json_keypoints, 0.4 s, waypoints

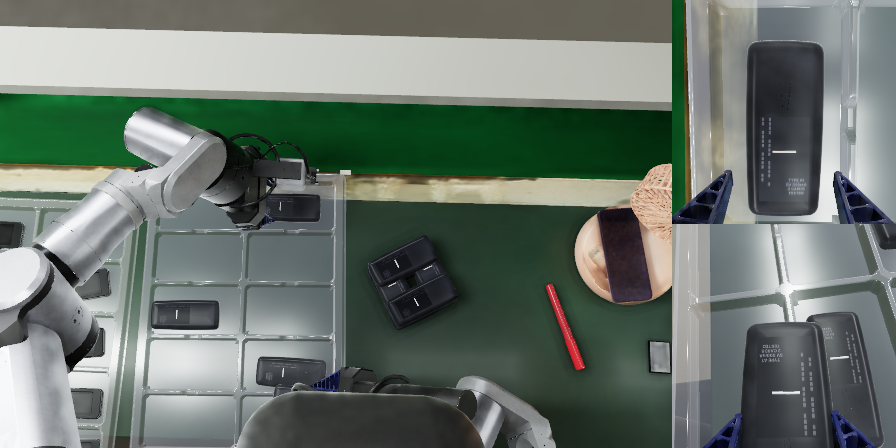R 128 24 80, 6 71 -70, 100 -9 -1, 47. L 444 103 42, 0 -38 -92, -100 -1 0, 57. Camera 154 -9 1125, 23 1 -97, 2 -100 0
{"right": {"points": [120.8, -61.8, 164.0, 94.7, 26.9, 80.6, 161.1, 20.9, 80.0]}, "left": {"points": [443.4, 148.5, 153.4, 405.3, 102.5, 42.4, 482.3, 103.2, 42.5]}}

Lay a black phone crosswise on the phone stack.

{"right": {"points": [167.9, -139.5, 166.8, 188.9, -51.2, 83.4, 237.0, -80.5, 83.4]}, "left": {"points": [443.5, 148.4, 153.4, 405.5, 102.4, 42.4, 482.5, 103.1, 42.5]}}
